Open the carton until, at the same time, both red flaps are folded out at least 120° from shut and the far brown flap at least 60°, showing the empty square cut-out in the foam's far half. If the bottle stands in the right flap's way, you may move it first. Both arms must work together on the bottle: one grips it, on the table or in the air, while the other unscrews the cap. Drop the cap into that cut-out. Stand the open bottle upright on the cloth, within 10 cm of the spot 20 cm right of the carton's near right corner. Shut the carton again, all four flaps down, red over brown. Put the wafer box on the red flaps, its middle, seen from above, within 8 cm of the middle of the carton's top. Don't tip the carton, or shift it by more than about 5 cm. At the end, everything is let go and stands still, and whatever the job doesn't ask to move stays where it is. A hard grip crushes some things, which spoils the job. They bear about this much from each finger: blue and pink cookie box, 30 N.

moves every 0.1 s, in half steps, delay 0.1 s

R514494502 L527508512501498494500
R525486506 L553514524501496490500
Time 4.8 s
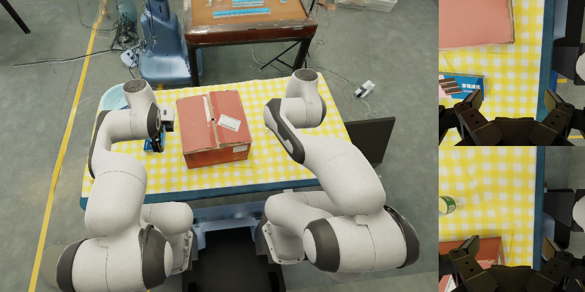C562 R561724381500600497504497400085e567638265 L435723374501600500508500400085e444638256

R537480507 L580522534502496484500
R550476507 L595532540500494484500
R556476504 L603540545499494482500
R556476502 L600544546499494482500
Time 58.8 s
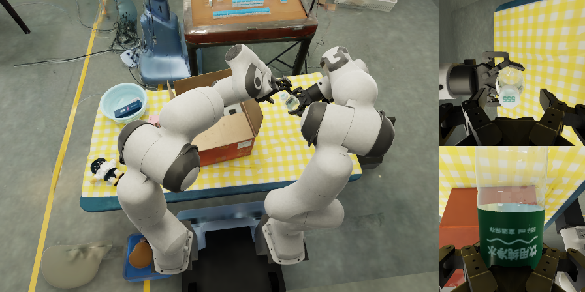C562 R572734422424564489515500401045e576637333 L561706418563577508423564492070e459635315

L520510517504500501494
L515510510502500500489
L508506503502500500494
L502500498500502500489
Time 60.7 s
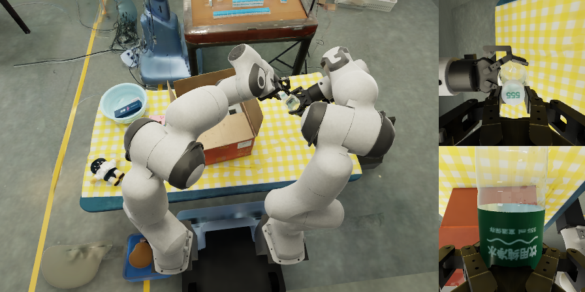C562 R573733422424564489514500401045e576637333 L564708421564577510424564492030e462637317

L501496496433418490490
L501496496423408487490
L503496496421406487490
L503496496419404487490
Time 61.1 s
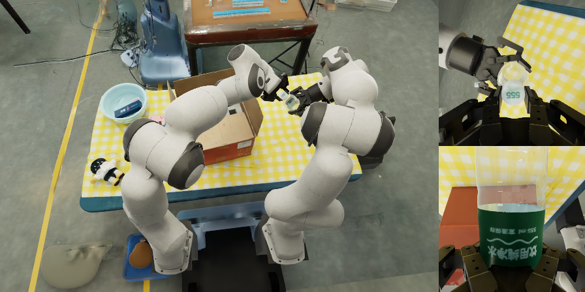C562 R572733422424564489515500401045e576637333 L563708421563577510444555438030e461636317

L502494498419404487490
L502492498419404487490
R502504502 L502492498419402487490
R502504502 L502490498419402487490
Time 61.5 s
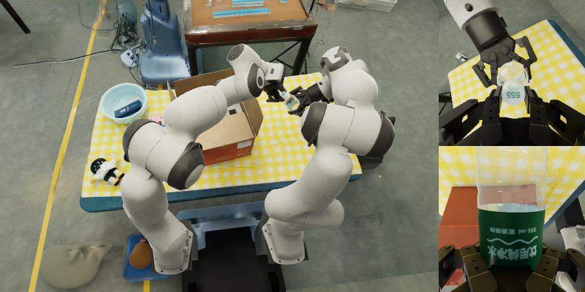C562 R572733422424564489515500401045e576637333 L562708420563577509487522403030e461636317

R502504502 L502488500419402487490
L502488500421402487490
L500488502421402487490
L500486502421402487490
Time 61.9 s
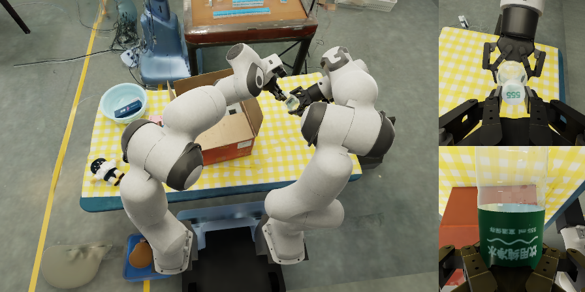C562 R572733422424564489515500401045e576637333 L562707420563577509537481409030e460636316

L498484502421402487490
L495482503421402487490
L493480503421402487490
L493480503421402489490
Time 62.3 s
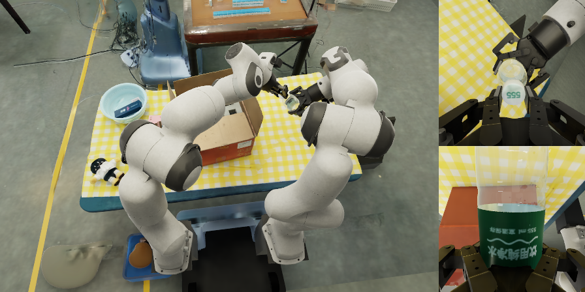C562 R572733422424564489515501401045e576637333 L561705419563577509571447453030e459635315

L492482503421402489490
L490486503421404489490
R508498499 L489500507442432494490
R512494500 L487512506466462499490
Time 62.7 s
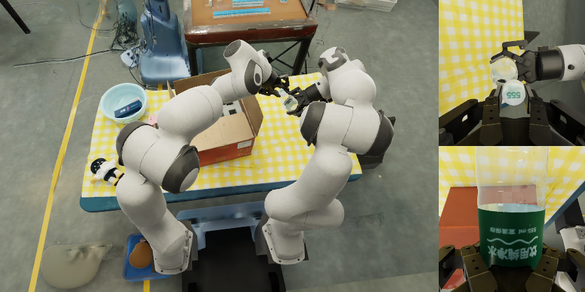C562 R571735422424564488516500401045e576637334 L561701419565576510575435506030e458635314

R512492500 L489518509484484502490
R510492499 L491520507492492503490
R508490499 L493518507495496503490
R504490499 L493518507495496503490
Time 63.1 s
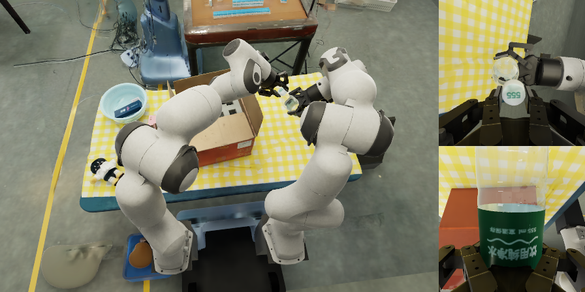C562 R572735422424564489515500401045e576637334 L560700419565575510573435520030e458634314

R500492500 L493518505
R498492498 L495516505
R496494497 L499514504
R497494495 L503510505
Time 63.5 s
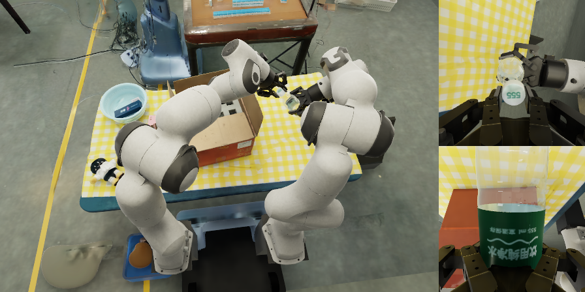C562 R573734423424564489514500401045e576637334 L559701419564576509573436523030e458634314

R497496495 L503506505
R497498495 L503504507
R497500495 L501500506
R497500495 L501498506
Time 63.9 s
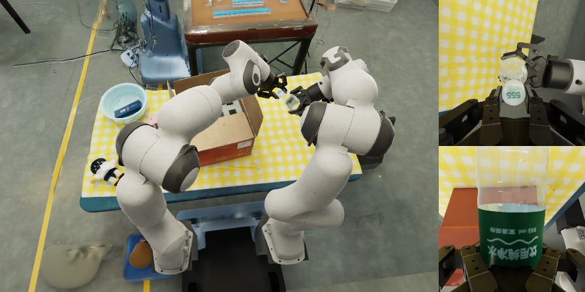C562 R572733423424564489515501401045e576637333 L559703419564577509573436523030e458635314

L501496506
L503496507
L503496507
L501498504
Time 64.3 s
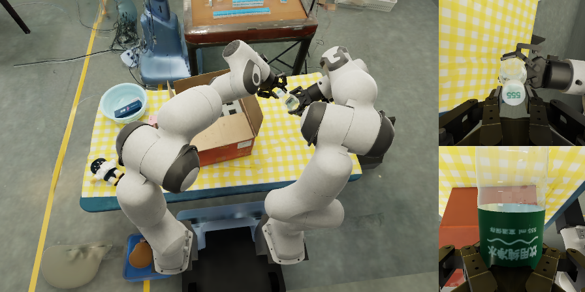C562 R572733422424564489515500401045e576637333 L559703419564577509574436523030e458635314

L501500504
hold
hold
hold
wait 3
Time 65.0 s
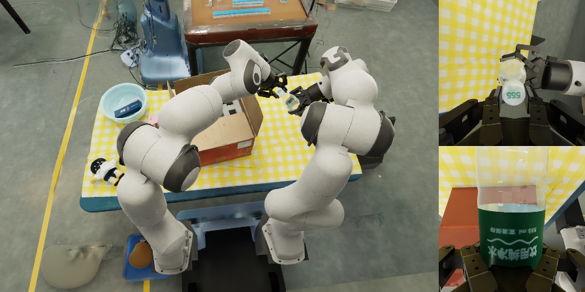C562 R572733422424564489515500401045e576637333 L559703420563577510574436523030e458635314

L482478497
L462456495
L450450493506508503490
L441448486507518505490
R503514492503510510490 L440464479513530510490
R506528485503520523490 L443478478516542512490
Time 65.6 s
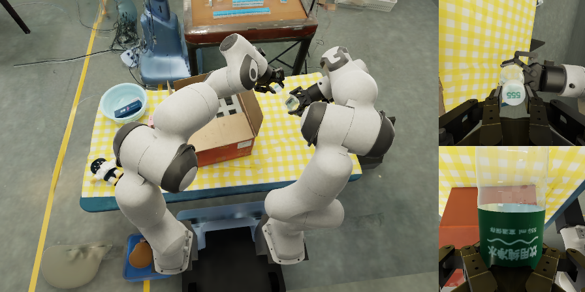C562 R572733422424564489515500401045e576637333 L555698422562578511576437519030e457634314

R509540479507530535490 L446492480520546513490
R513548478510534542490 L450500483522550513490
R515552478512536544490 L454502485524550514490
R517554482512538544490 L454500485524550516490
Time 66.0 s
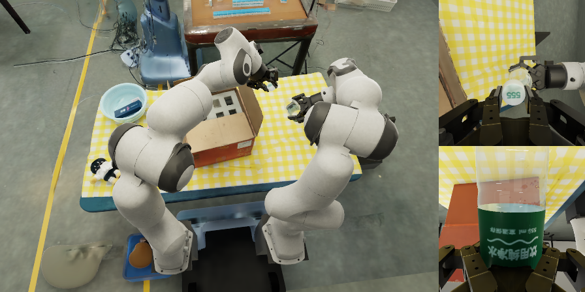C562 R573739417413550501500502400045e579637333 L547698423557582508582443493030e455634313

R514554488512536544490 L454498485524550516490
R514554490512536544490 L454498485522550515490
R515556492512536544490 L454498485522552515490
R519556493510538544490 L454498485522552515490
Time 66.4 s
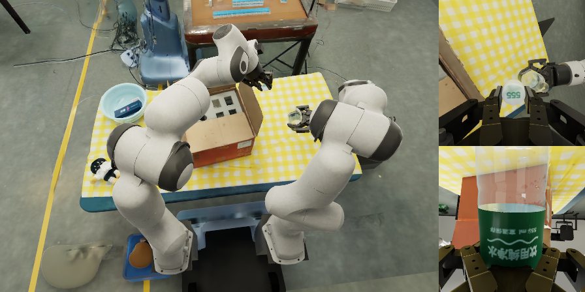C562 R574744412407532517483503401045e583639334 L542699423552585507583452470030e454634314

R521558491510538542490 L453498487522550513490
R523558491510538542490 L453500487522550513490
R523566493511534536490 L454500485522550513490
R525572497510530532490 L452500483522550515490
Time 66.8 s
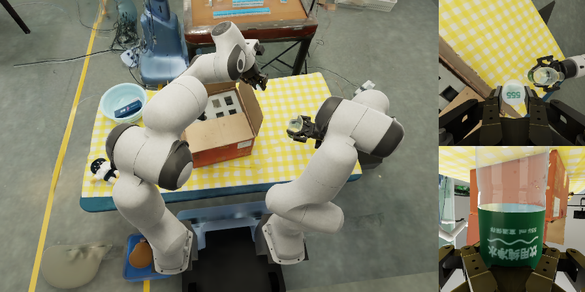C562 R575750409406512533467500406045e589644340 L536700425546588507577464447030e454634314

R522586505509522520490 L452498481522552515490
R516596512507514511490 L452496481522552515490
R513584520507508505490 L450496479522552515490
R513564524506504501490 L450496479522550515490
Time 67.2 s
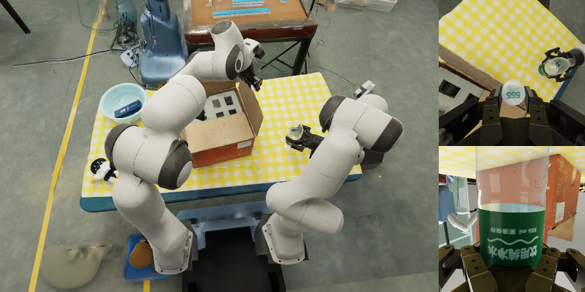C562 R576762405409501543457497410045e595651348 L531701427539591510563481424030e453634314

R516548529506504501490 L449498477522550515490
R520538529506504499490 L447500474522550513490
R520528527506504499490 L445506474522550513490
R519524523508504499490 L443510478522550513490
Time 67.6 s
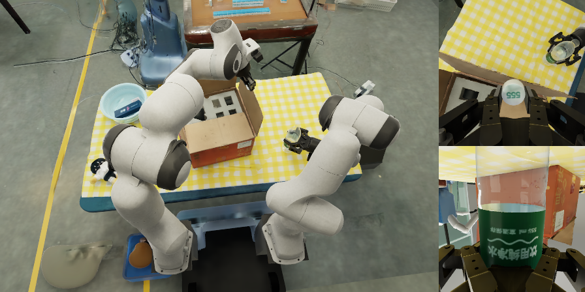C562 R575766406409501542458497409045e597655351 L525702429534593513545496411030e452633313

R519522523506506499490 L433526489520542517490
R517522521506506499490 L426538498516534518490
R517522521506506501490 L422552507509522520490
R517522521506506501490 L421558513503512519490
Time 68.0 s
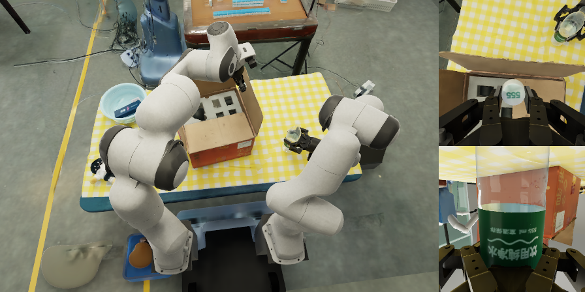C562 R576766406409501542458498409045e597656352 L517705431527595515530507405030e451633313

R514522516506504501490 L426562520501508518490
R511518510 L430566526499506518490
R505512505 L435570533499504518490
R502502502 L434572535499504518490
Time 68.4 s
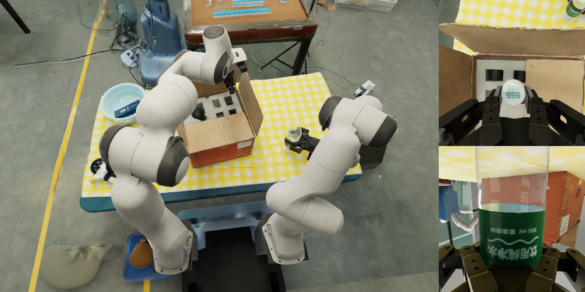C562 R577769409410500544456500410045e599658354 L505714436516597516528511405030e452634315

R500496502 L454554524500504512490
L456554526500506512490
L456556528500506514490
L453558530498504516490
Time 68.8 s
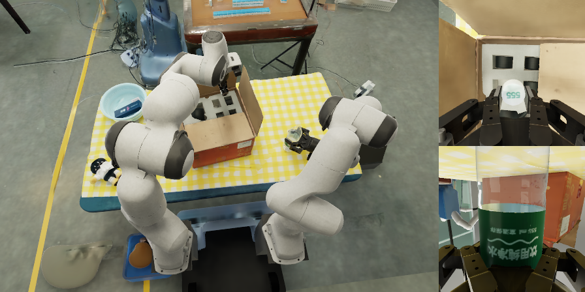C562 R578769409410499544456500410045e599660355 L499722440510598516528513405030e454635319

L459570531498504516490
L470574530496504512490
L478572527497504510490
L487552520497504508490
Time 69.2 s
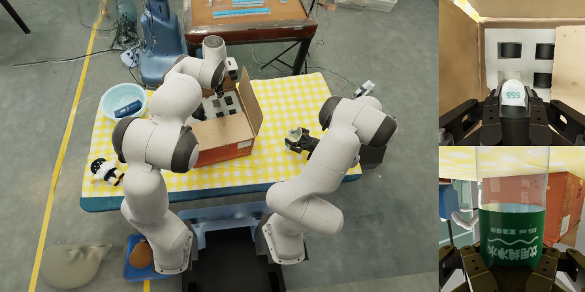C562 R578769409410499544456500410045e599660355 L492733444502599515528514405030e456638325

L490542517497504506490
L492532513497504506490
L490528511497504504490
R498496498 L490526511
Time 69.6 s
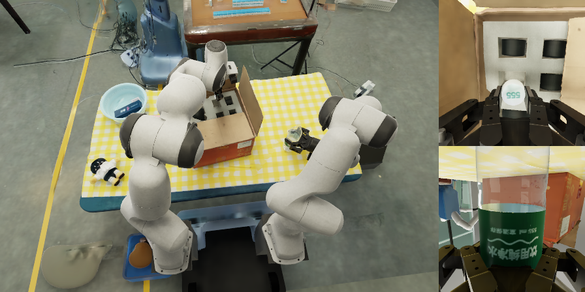C562 R578769409410499544456500410045e599659355 L492738446499599514527514405030e459640328

R498496498 L491524509499504504490
R499496496 L491524509
R499498496 L493522507
R499498496 L493522505498502502490
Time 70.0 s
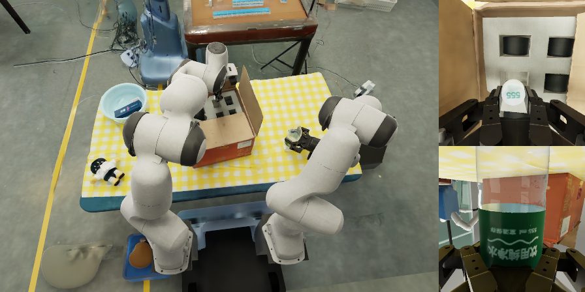C562 R578769409410500544456501410045e599659354 L491742448497599514526515405030e460642330

R499498496 L493520505
L493514505
L495508503
L496504501
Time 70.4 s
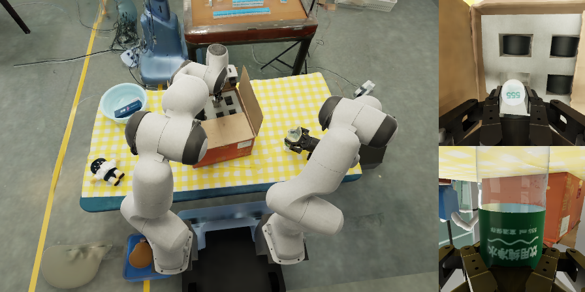C562 R577769409410500544456500410045e599659354 L491744448496599514526514405030e461643332

L496502501
L496502499
L496502499
L496504499
L498504498
hold
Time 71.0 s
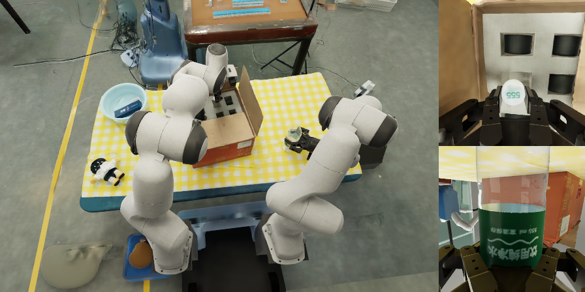C562 R577768409410500544456500410045e599659354 L490744449496599514526514405030e461643332

hold
L503500496
L503500496
hold
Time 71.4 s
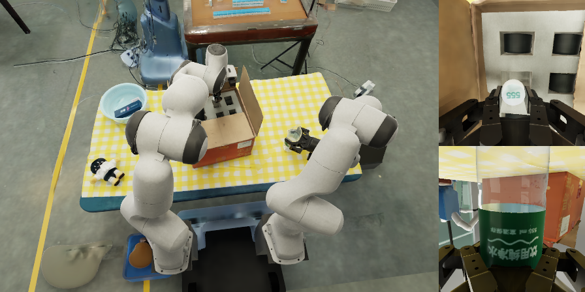C562 R578768409410500544456500410045e599659354 L490745449496599514525514404030e461643332

hold
hold
R500504500 L502514498
R500506500 L502530498
R500506500 L502544498
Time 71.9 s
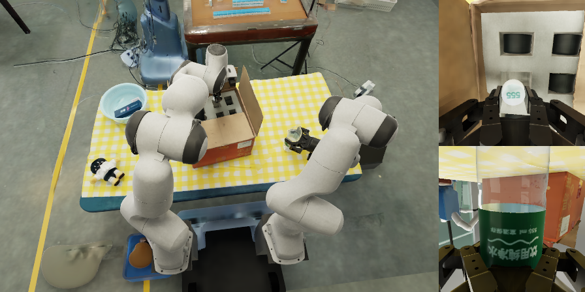C562 R578768409410500544456500410045e599659354 L490745449496599513525514404030e461643333

R500506500 L502556500
R500506500 L500546498
R500506500 L500530498
R500506500 L502514498
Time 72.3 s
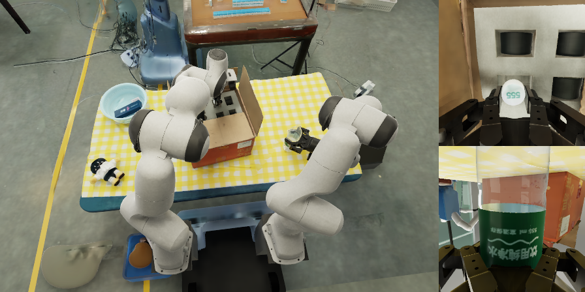C562 R578768409410500544456500410045e599659354 L490752449495599513525514404030e462645334

R500506500 L503504496
R500506500 L503500496
R500506500 L503502496
R500506500 L503502496
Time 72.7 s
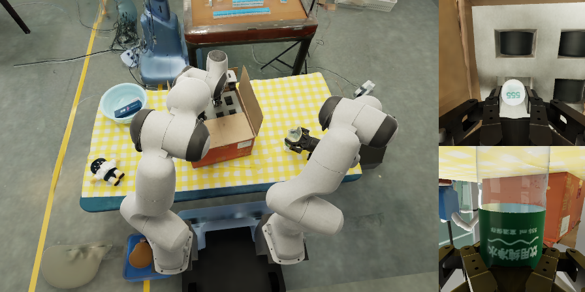C562 R578769409410500544456500410045e599659354 L490753449496599513525514404030e462645335

R500504500 L501504494
R500504500 L501504494
L501504494
R502502502500500500540 L501504496500500500517
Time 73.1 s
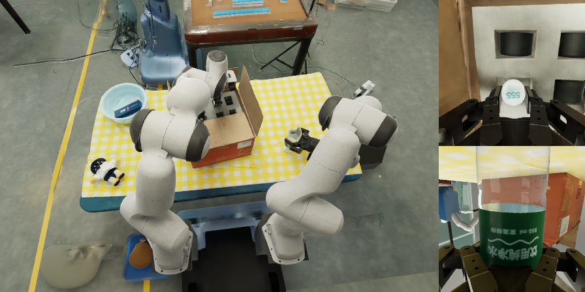C562 R577769408410500544456500410045e599659354 L490753449496599513525514404030e462645335

R502500502500500500540 L501502496500500500517
R502500502500500500540 L501502496500500500517
R502500502500500500534 L500500498500500500510
R502500502500500500522
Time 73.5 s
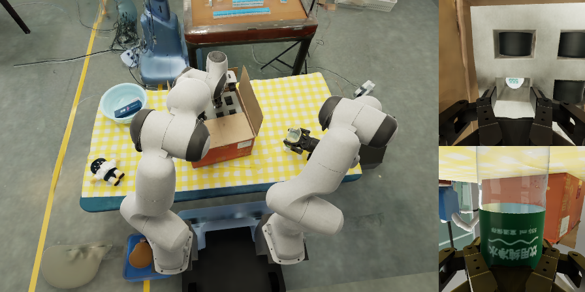C562 R577769408410500544456500410075e599659354 L490753449496599513525514404047e462645335

R502500502500500500510
hold
hold
hold
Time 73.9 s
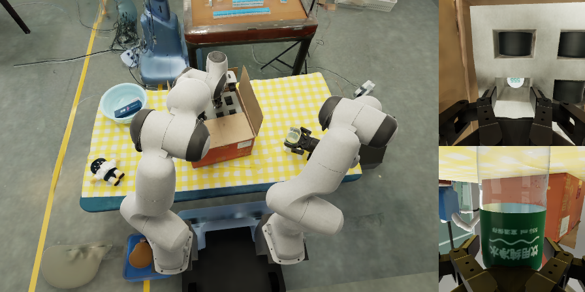C562 R578769409410500544456500410085e599659354 L490753449496599513525514404046e462645334

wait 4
R515500492 L503470492504500501500
R530500486 L504440488506500501500
R546500478 L506412483508500503500
R540498477 L501422480508500503500
R542496472 L493416475507498507500
R543492470 L486414472507496509500
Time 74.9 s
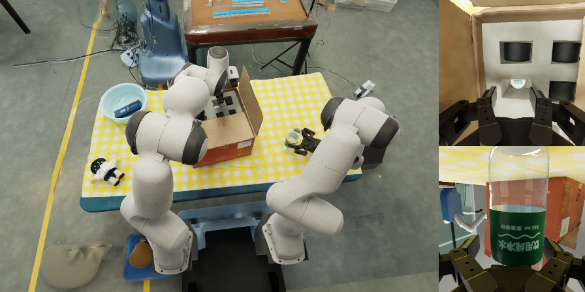C562 R583770408411501546454500411085e601660354 L493744449499598518524518405046e461642331

R547492466502494502500 L484408473507496511500
R536492473502494502500 L483430477505496509500
R538492471 L482426481507496509524
R538494471 L478422487511496510524
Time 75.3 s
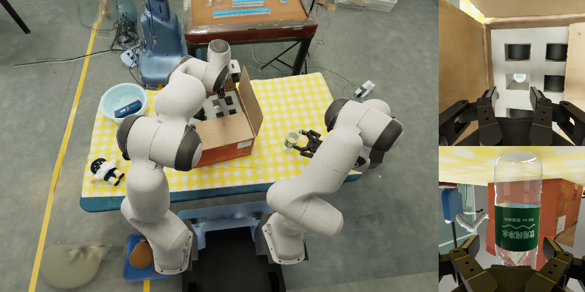C562 R589770405411501546454500411085e604661353 L494732447498597522524522405047e457639325

R543494466499496504500 L475412490512494512522
R534494473 L477430489509494511509
R536468473497496495500 L474422500511494510515
R536442473493494489500 L469412516512494512515
